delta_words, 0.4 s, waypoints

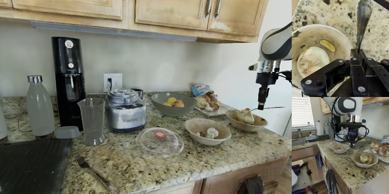R 574 231 649, 6 99 -9, -68 -2 -74, 8. Camera 394, 2 31 95, 100 -6 0

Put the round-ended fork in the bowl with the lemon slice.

R right 30 down 69 away 24 tipnear 1 cw 4 tipright 3 close 7
